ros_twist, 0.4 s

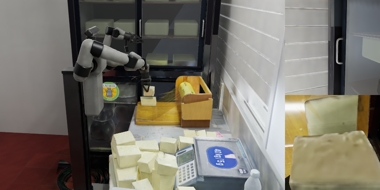R 311 299 151, 16 -2 -99, 0 100 -2, 61. L 245 435 494, 90 33 -29, -35 94 -1, 89. Camera 498 -1750 857, -10 93 -34, 99 11 0

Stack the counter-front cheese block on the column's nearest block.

right_twist: {linear: {x: 0.001, y: 0.000, z: -0.020}, angular: {x: 0.00, y: 0.00, z: 0.00}}
right_gripper: {position: 0.050}
left_twist: {linear: {x: 0.000, y: 0.000, z: 0.000}, angular: {x: 0.00, y: 0.00, z: 0.00}}
left_gripper: {position: 0.089}
